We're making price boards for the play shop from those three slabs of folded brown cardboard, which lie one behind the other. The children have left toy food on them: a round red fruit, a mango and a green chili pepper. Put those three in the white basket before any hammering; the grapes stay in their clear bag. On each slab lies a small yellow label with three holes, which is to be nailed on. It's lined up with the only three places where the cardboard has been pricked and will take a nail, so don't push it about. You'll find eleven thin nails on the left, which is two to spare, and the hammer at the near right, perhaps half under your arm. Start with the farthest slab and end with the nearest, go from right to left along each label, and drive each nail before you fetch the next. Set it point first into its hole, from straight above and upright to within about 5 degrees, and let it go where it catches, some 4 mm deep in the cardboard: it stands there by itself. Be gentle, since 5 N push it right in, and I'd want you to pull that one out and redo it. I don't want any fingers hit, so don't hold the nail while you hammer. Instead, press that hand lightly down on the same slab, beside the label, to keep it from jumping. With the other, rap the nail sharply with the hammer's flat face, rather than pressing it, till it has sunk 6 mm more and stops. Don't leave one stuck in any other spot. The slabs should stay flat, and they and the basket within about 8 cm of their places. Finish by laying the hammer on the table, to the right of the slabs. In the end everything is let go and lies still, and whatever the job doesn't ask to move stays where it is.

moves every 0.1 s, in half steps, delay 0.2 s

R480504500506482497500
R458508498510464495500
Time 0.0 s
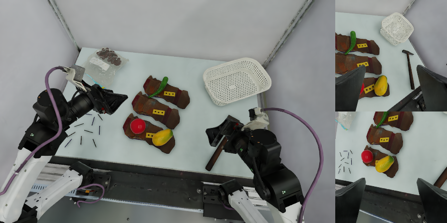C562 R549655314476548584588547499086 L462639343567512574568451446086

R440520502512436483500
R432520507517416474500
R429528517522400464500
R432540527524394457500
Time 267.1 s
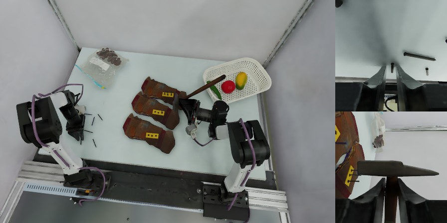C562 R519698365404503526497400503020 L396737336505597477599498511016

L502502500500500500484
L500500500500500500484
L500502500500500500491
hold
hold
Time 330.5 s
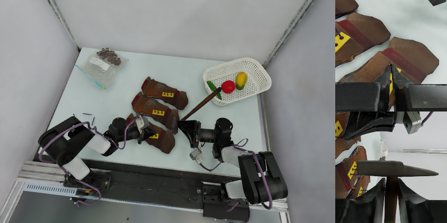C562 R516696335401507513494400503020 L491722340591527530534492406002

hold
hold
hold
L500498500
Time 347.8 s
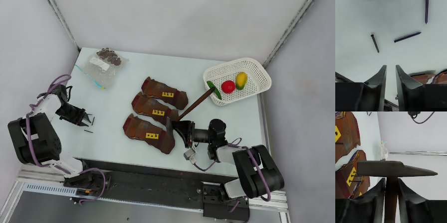C562 R510697336401507512494400503020 L405725350510599509540488591015

L491526489489492487500
L499520492491496491500
L500514496493498493500
L498508502
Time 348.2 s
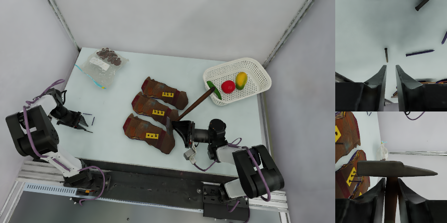C562 R510697336401507512494400503020 L401731347515599501532494595015

L497506506
L497500508
L497496510
L497494510
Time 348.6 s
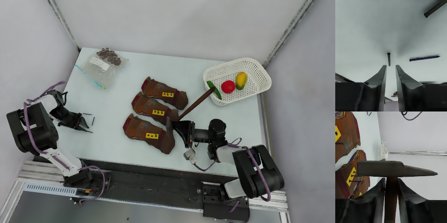C562 R510697336401507512494400503020 L401733346517598498531497595015

L497494508
L499494508
L499496506
L499496506
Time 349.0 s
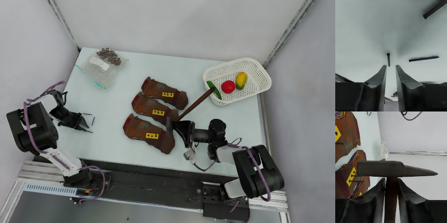C562 R510697336401507512494400503020 L401733347517599498531496595015

L500496504
hold
hold
hold
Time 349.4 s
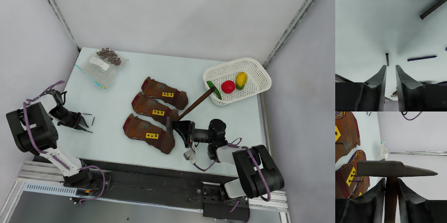C562 R510697336401507512494400502020 L401733348518598499531495595015

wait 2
L502502500
L504506498
L506508495
L505510493498500498500
L505514491
L507516487494498497500
L509518487492500497500
L509520485492500497500
L509518485492500497500
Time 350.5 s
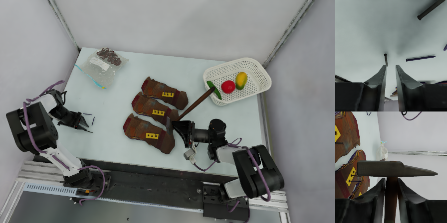C562 R510697336401507513494400502020 L401733348519598499531495595015

L507516485492498497500
L507518485492498497500
L507518485492498497500
L507518485494500497500
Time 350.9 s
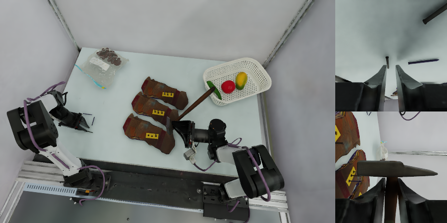C562 R510697336401507513494400502020 L402735347519598497531497595015

L509516485494500497500
L509516485494500497500
L511518485492500497500
L508518483492500497500
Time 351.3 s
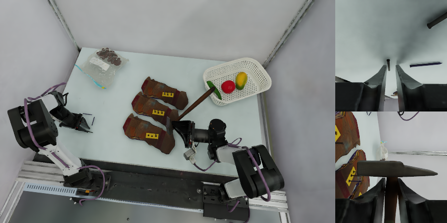C562 R510697336401507513494400502020 L402736347520598495531498595015

L508518483492500497500
L508518483492498497500
L508518481490500497500
L508522481490500497500
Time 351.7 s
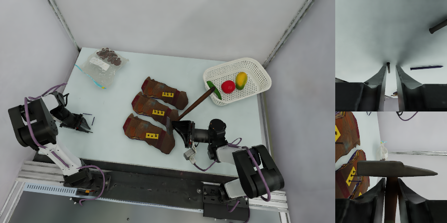C562 R510697336401507513494400502020 L402737347521598494531499595015

L500500500500500500500
L500500500
hold
hold
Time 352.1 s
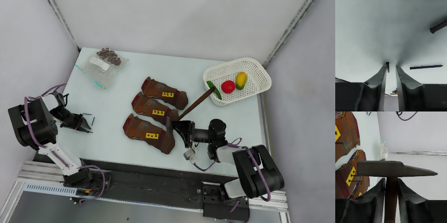C562 R510697336401507513494400502020 L403737347523597494530498595015

L500502500500500500485
L500502498500500502485
L500502498500500500491
hold
hold
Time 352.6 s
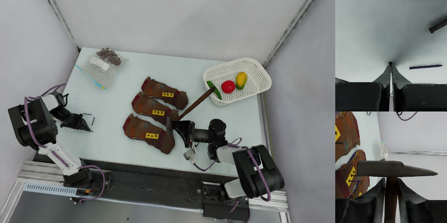C562 R510697336401507513494400502020 L403737347523597495530498595001

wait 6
L497484508507506511500
L492466521518512520500
L504442536532528537500
L517422547541544550500
L542412554550558559500
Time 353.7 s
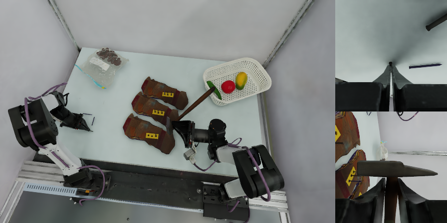C562 R510697336401507513494400502020 L402735348517599499534495594001

L554414557553566563500
L569422549554568559500
L579426546558570554500
L589428541561570548500
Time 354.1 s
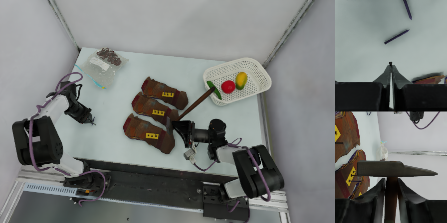C562 R510697336401507513494400502020 L413721355494597523567486573001

L595426541565572544500
L601424540570572537500
L607422539574574531500
L616420530577576524500
